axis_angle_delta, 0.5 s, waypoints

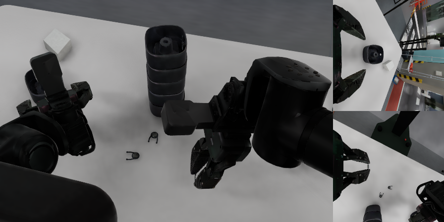R 419 -102 103, -12 29 -95, 92 39 0, 20. L 575 262 49, 63 51 -58, 63 -78 0, 94. Camera -13 -144 951, 55 13 -83, 23 -97 0

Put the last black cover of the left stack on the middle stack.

right position: 0.0 0.0 0.0; gripper: 0.0
left position: 3.7 3.2 -3.8; rotation: 0.87 -0.09 0.48 0.1; gripper: 9.5
